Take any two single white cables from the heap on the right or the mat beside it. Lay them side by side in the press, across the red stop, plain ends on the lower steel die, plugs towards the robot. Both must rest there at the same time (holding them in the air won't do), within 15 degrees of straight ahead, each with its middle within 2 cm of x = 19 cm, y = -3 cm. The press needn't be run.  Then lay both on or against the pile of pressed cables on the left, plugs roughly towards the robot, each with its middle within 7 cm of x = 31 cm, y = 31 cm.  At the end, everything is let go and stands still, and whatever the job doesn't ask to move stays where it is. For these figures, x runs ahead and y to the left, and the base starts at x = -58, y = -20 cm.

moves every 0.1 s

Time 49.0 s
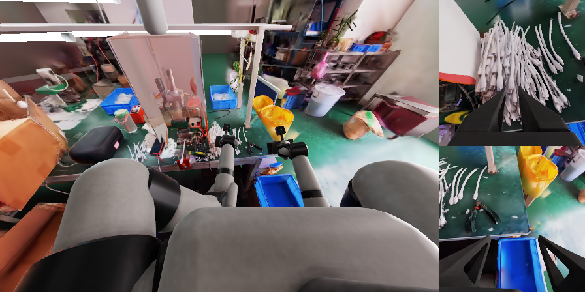C546 R585631377512566574598480502089e578604260 L506641395494570571598516493023e498595280

L499499507
L499499506
L498500505
L498501504
L498500503
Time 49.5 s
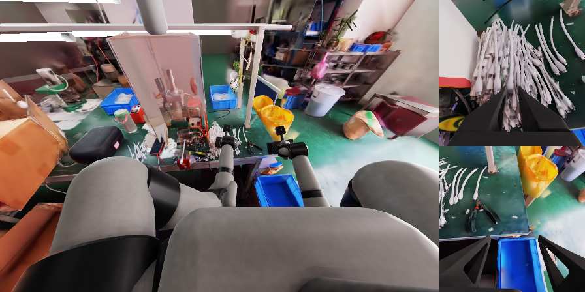C546 R585631377512566574598480502089e578604260 L506644396494570571598516492023e497594282

L497500503
L497500503
L497502503
L500500500500500500500
L500500500
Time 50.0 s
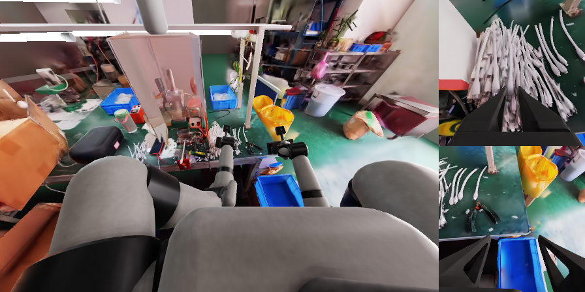C546 R585631377512566574598480502089e578604260 L506645397495570572598516492023e497594283

L501498501
L500497501
L499499501500500502495
L499500502500500503495
L499500502500500503494
L497498502
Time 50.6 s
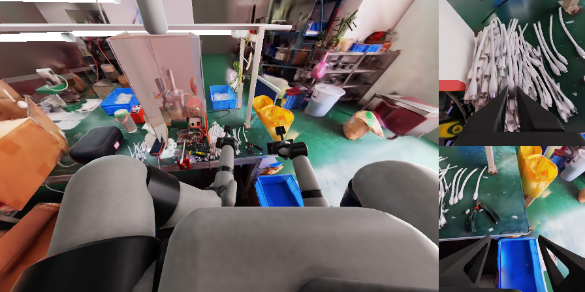C546 R585631377512566574598480502089e578604260 L507646397495570571598516491016e497593283

L496498501501499502492
L496498501501499502493
L496498501500499502494
L497498501500499502495
L497499500500499501495
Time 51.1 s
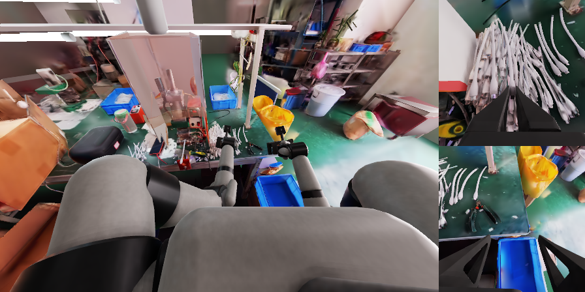C546 R585631377512566574598480502089e578604260 L507646398494569572598517492012e497593283

L498499500500499501505
hold
hold
hold
hold
L500493498500501498500
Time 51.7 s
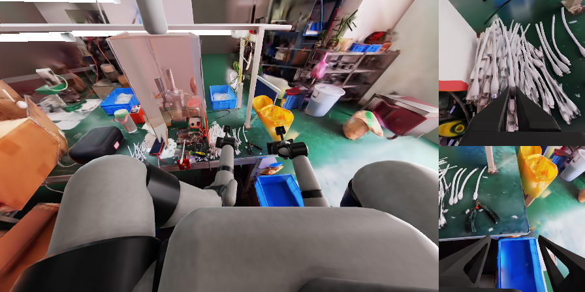C546 R585631377512566574598480502089e578604260 L506645398493569572598518493012e497593283

L501487497501503497500
L502479494502506494500
L503479488501507492500
L493483479500509493500
L490487472500511493500
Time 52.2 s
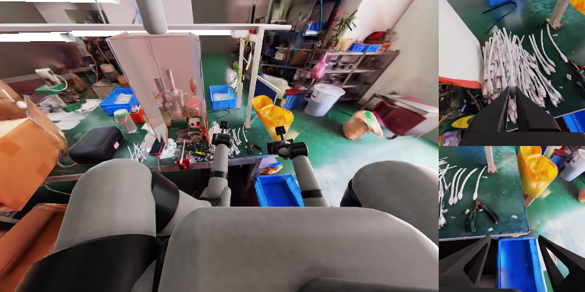C546 R585631377512566574598480502089e578604260 L503634393506567574598510484012e491600276

L491496478500508496500
L492499477499508497500
L493493472499511495500
L490491476500509496500
L490496474499509497500
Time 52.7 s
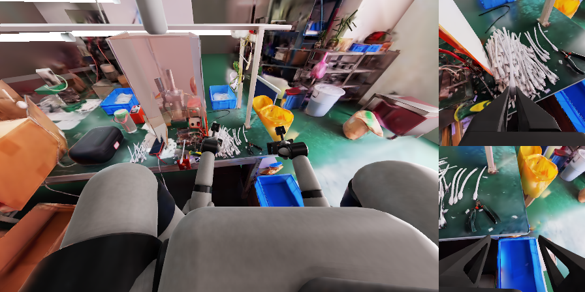C546 R585631377512566574598480502089e578604260 L495630382518566573596505471012e478606265

L488496469499509496500
L487495474499507497500
L488498473499506497500
L488496470499506497500
L488498473499504498500
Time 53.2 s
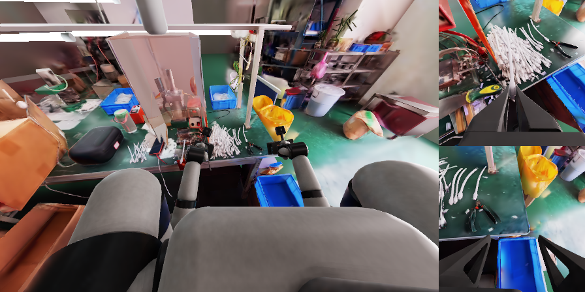C546 R585631377512566574598480502089e578604260 L486628370526566571593502463012e467609254

L490500473499504498500
L489497470499504498500
L489498474499503499500e482499477
L489499474
L484498471499500499500
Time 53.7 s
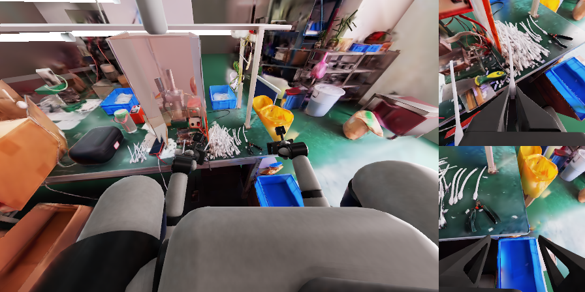C546 R585631377512566574598480502089e578604260 L477627358529565570592501461012e457609244

L487499475
L485500479499498501500
L482498484500496501500
L486499485499496500500
L494500488
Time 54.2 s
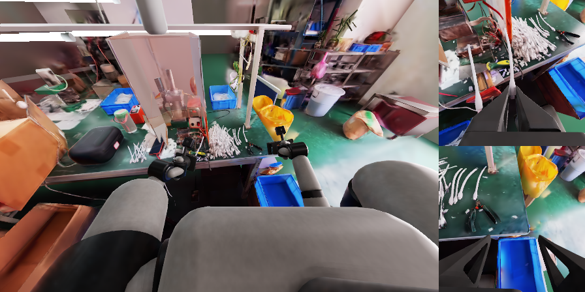C546 R585631377512566574598480502089e578604260 L467626350523566571595501469012e434599238

L495499492500498500500
L494499493500496500500
L495499493499497499500
L498499494500498499500
L499498496500498499500
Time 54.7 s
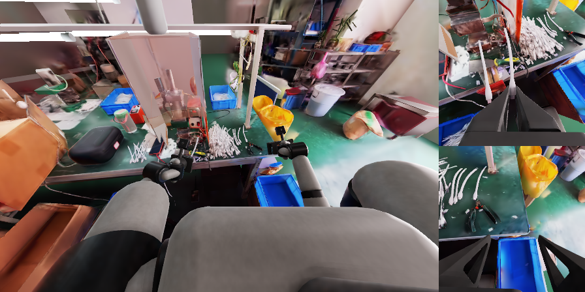C546 R585631377512566574598480502089e578604260 L462626348518566573597502475011e429594236

L500500495499499498500
L499498495500498499500
L499499494500498499500
L501500495
L504500497
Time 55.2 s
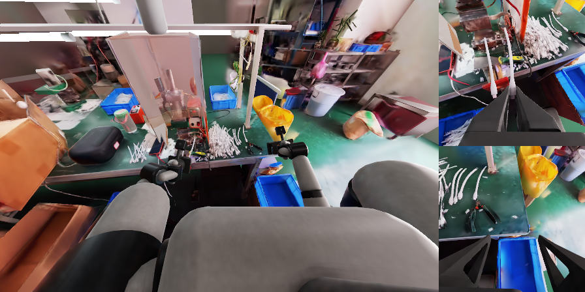C546 R585631377512566574598480502089e578604260 L459626347514566574598502479011e427592235

L505499497
L505499498
L505499498
L505499498
L505499498
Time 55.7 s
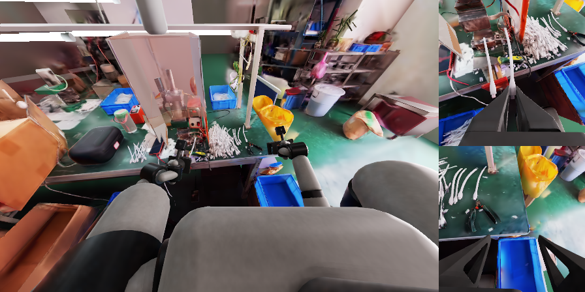C546 R585631377512566574598480502089e578604260 L460626347515566574598501479011e427592235

L503499499
hold
hold
L498502502496496500500
L494505505493492500500
L491503512496488499500e547535510
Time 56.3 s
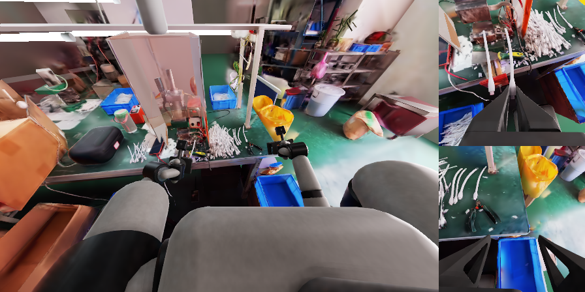C546 R585631377512566574598480502089e578604260 L459628347510570571599501486011e432596236

L489502515501486500500e550532507
L497503509501491498500
L498504506500495498500
L496506505499495499500
L496506505500495500500e524510503
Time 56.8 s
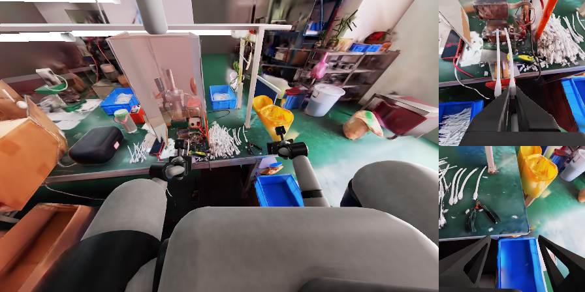C546 R585631377512566574598480502089e578604260 L456630350499569572600501500011e445605238

L498503503500497500500e522509502
L503505502
L502508500498500498500
L501507500e514504501
L501504501e513504501
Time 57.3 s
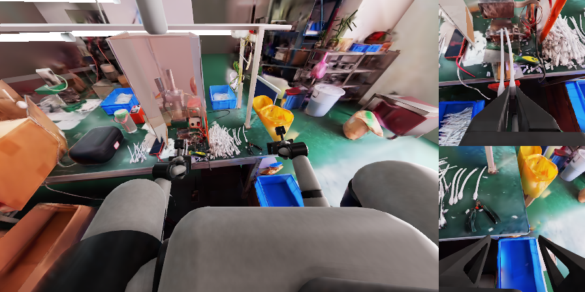C546 R585631377512566574598480502089e578604260 L454632352497569572600501503011e452608239

L503503499
L503502499
L503502499
L503503499
L503502499
L503501499499500499514
L503501499499500500511
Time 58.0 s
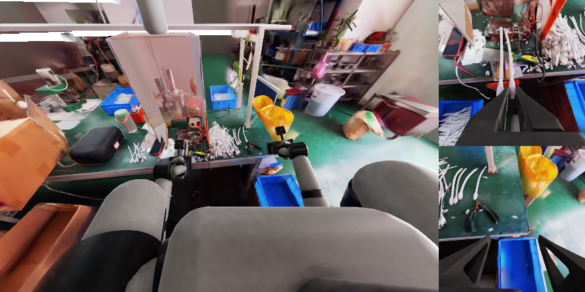C546 R585631377512566574598480502089e578604260 L455632351498570572600500503019e453608239

L501500500500500500507
L498499501
L498499501
L498499500
L498499501502500500495
L499500503505500500495
L499501502504500501500
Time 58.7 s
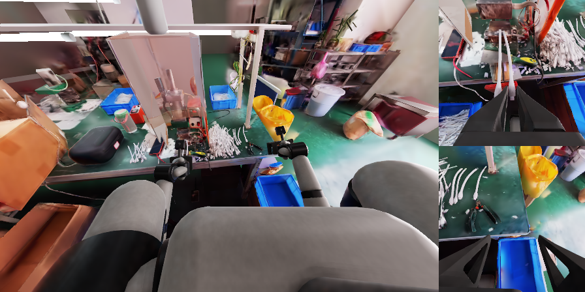C546 R585631377512566574598480502089e578604260 L455632352498567574600500503017e454608238

L500502499e506501497
Le506501500
L503498500
L503499500
L503499500
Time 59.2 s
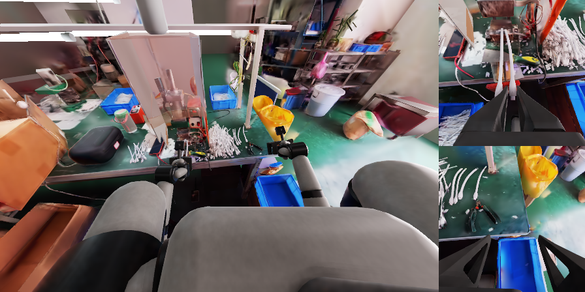C546 R585631377512566574598480502089e578604260 L455633352497567574600501503017e455609237

hold
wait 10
L500499500500500500495
L500499500500500500495
L500499500500500500493
L500499500500500500494
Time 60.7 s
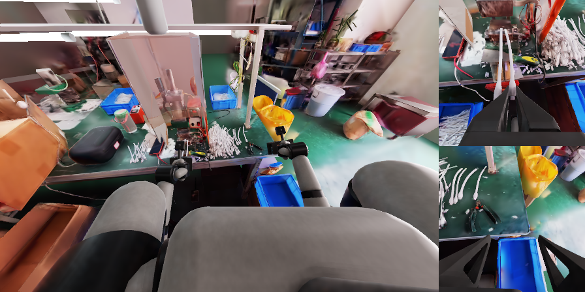C546 R585631377512566574598480502089e578604260 L455633352497567574600501503011e455609237

L500499500500500500495
L499499500500500500495
L499499500500500500495
L500490496500500500505
L500482491501499500500
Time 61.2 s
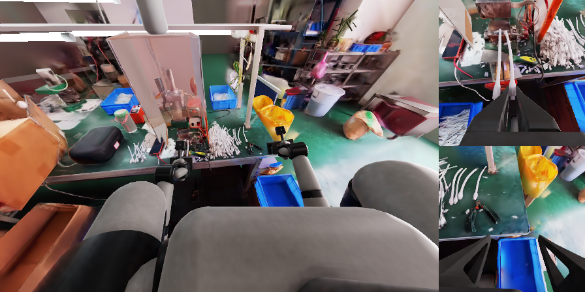C546 R585631377512566574598480502089e578604260 L456631351498567575600500502011e454608236

L484486491
L467495491501497501500
L470499493
L473503494500498500500
L467504495500497500500
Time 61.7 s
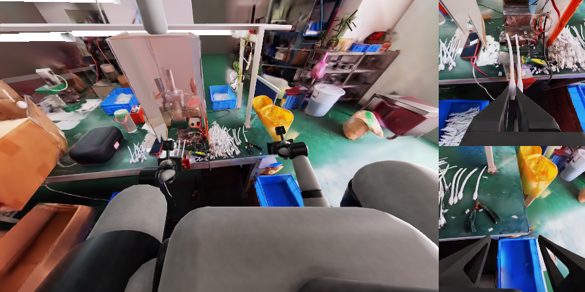C546 R585631377512566574598480502089e578604260 L443627348495565576600500507011e451607232

L463505495500497500500
L478503497
L477503497500499500500
L471503497501498500500
L460505496500496501500
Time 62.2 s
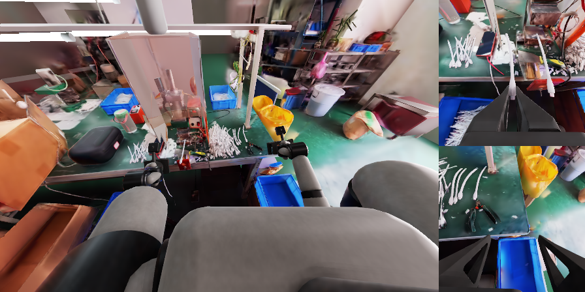C546 R585631377512566574598480502089e578604260 L428629346491564576599500511011e448605230

L478504498
L477502501501498500500
L469502503502498500500
L460504502500496501500
L476500504
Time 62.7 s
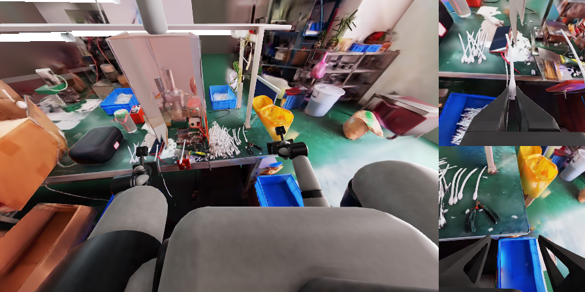C546 R585631377512566574598480502089e578604260 L414633345487565575599500516011e445604230

L477498509502498501500
L469501512502497500500
L461504512501495501500
L475498510502497502500
L477498512502497501500
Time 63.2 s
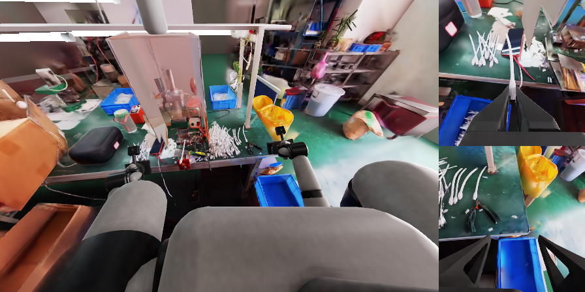C546 R585631377512566574598480502089e578604260 L402636349483563576598499522011e442603236

L471503516501496501500
L465504520501495501500
L481500515
L480499514502498501500
L473503518502497501500
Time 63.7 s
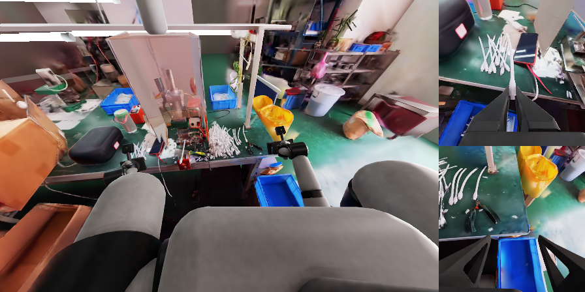C546 R585631377512566574598480502089e578604260 L389639356478562575596499529011e440601245

L466505520501495501500
L479498515501497501500
L481499516502498501500
L476505517501497501500
L474506516500497501500
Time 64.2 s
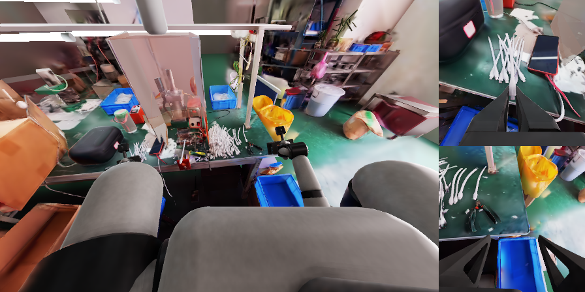C546 R585631377512566574598480502089e578604260 L377645363472562574593499536011e437598257

L482498515502498501500
L487499513
L490505510
L492508507
L493503507
